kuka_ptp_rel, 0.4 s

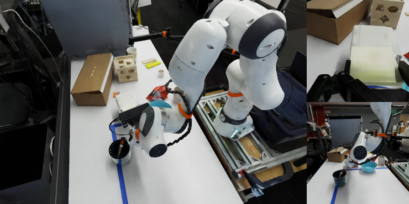R joints 3 20 1 -135 -84 114 -28, 495 -171 168, 15 -90 -42, -99 -17 1, 77. Camera 529 366 871, -18 -62 -76, -96 28 0

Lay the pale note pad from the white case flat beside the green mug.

PTP_REL {A1 2.50, A2 2.89, A3 2.29, A4 -2.26, A5 -1.79, A6 1.47, A7 5.27}
GRIP(37.7)
